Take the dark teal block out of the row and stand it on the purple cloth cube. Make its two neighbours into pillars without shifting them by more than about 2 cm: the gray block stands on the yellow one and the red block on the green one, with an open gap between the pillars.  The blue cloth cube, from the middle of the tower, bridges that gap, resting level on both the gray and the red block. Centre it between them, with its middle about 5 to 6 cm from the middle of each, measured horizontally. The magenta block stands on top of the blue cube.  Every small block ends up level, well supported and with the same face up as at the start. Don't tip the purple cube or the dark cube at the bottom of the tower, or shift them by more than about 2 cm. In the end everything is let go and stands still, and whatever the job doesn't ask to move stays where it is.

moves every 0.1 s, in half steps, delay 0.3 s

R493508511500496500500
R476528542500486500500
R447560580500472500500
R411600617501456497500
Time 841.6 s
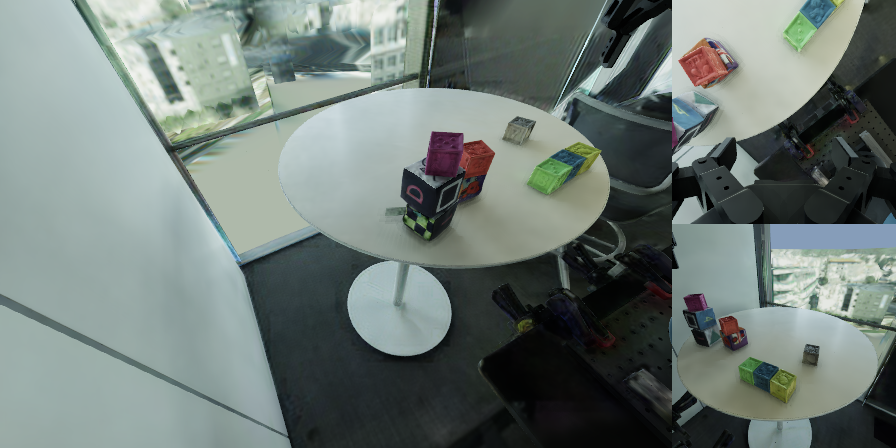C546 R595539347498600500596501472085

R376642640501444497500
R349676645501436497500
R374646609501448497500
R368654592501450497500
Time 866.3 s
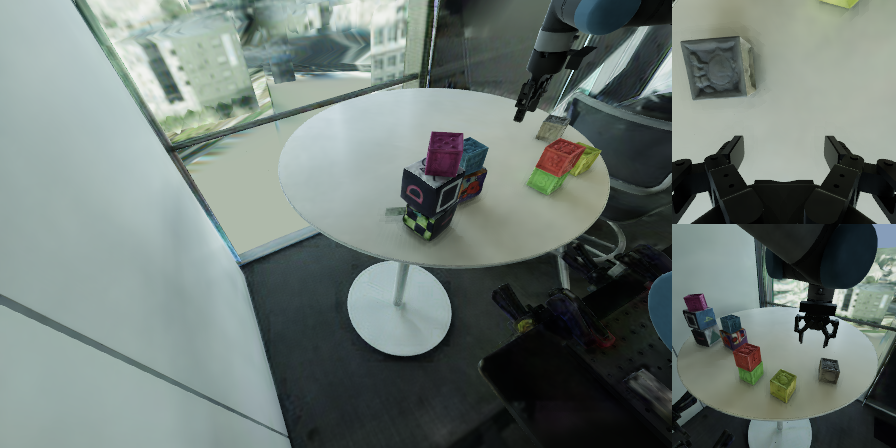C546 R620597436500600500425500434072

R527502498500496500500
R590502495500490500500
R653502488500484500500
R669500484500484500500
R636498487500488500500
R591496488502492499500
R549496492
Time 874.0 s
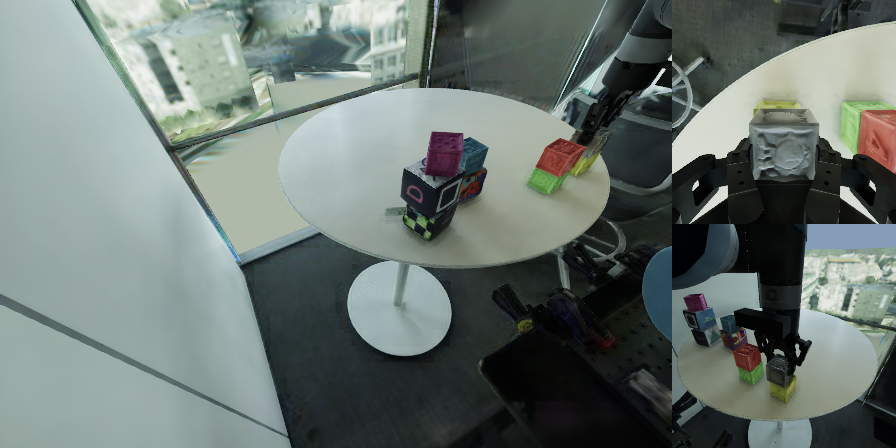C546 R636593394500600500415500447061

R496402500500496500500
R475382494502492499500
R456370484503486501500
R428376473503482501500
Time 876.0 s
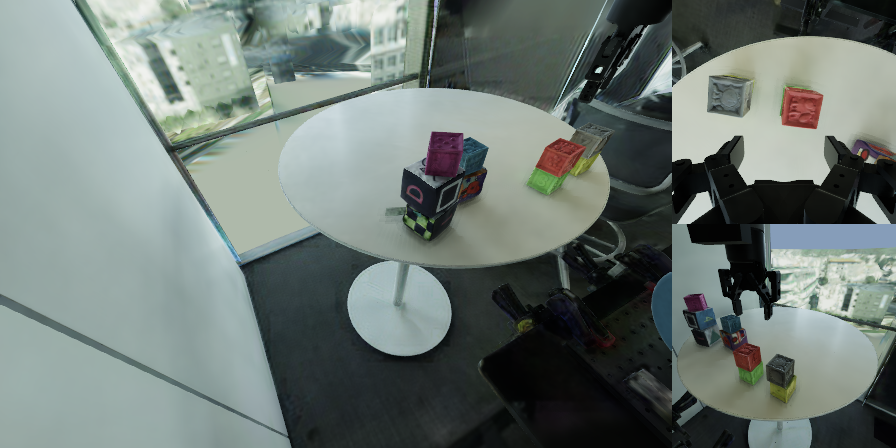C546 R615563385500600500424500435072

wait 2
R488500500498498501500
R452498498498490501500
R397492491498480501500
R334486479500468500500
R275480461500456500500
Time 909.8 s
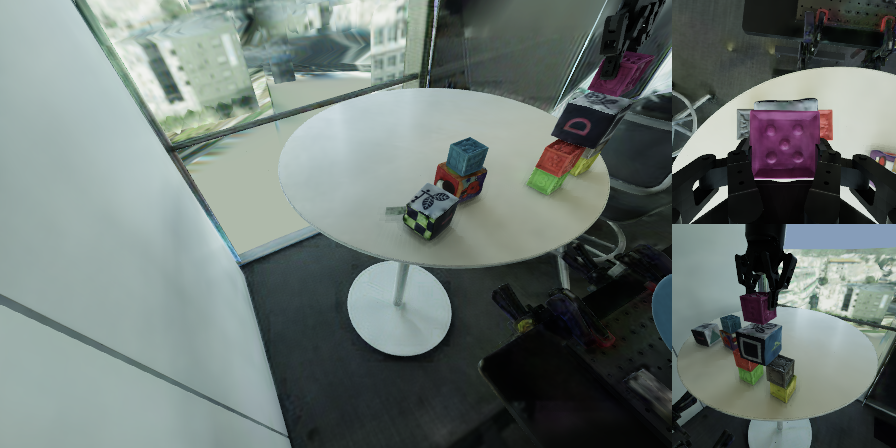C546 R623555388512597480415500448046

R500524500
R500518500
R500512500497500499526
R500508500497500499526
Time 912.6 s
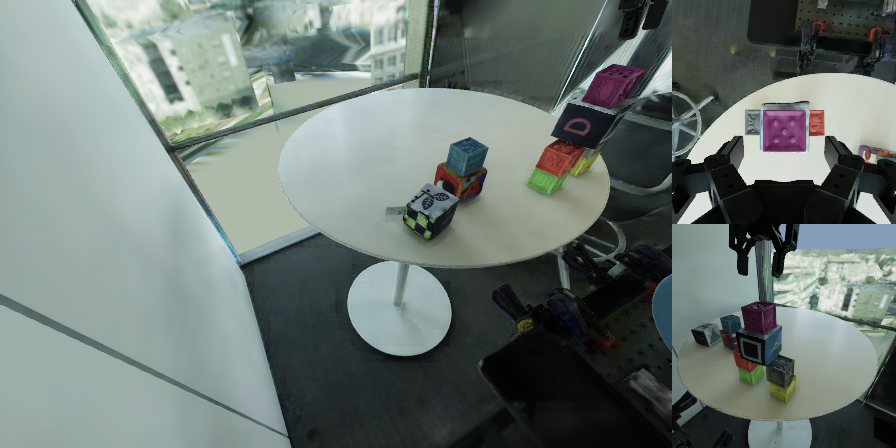C546 R623540388513597480415500448072

hold
hold
hold
hold
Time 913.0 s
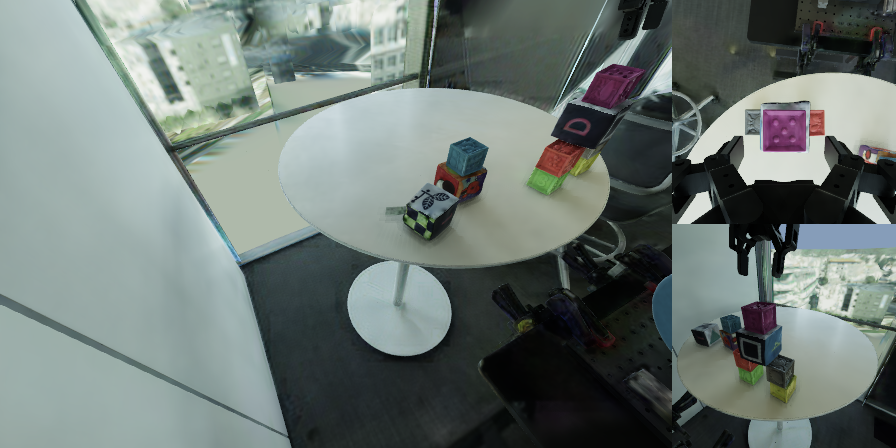C546 R623540388513597480415500448072

hold
hold
hold
hold
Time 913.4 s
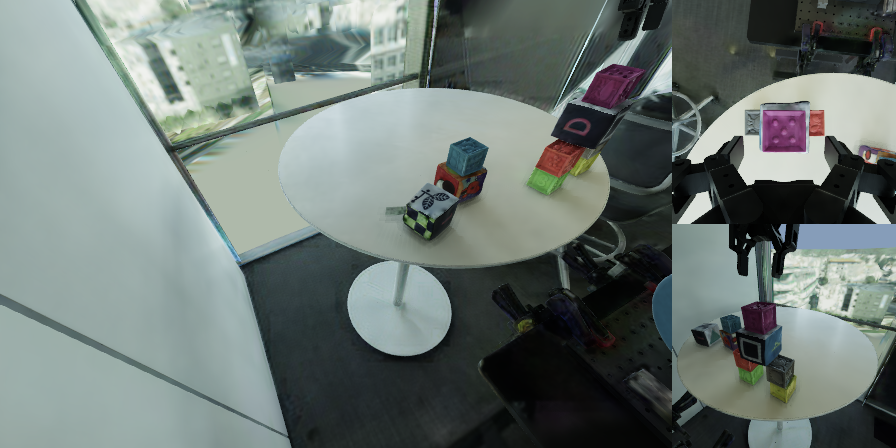C546 R623540388513597480415500448072

done
